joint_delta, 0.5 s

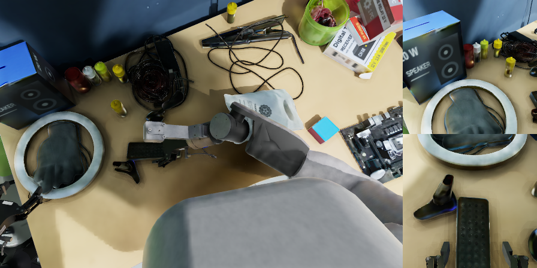R joints 14 19 -49 -101 -3 42 40, 320 125 32, 14 71 -69, 98 -19 1, 70. L joints 45 17 -59 -120 -13 25 -68, 258 432 159, 76 -29 -59, -38 -92 -4, 70. Camera 110 44 832, 27 -6 -96, -22 -98 0

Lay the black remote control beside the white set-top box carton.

R502483490530493483493460
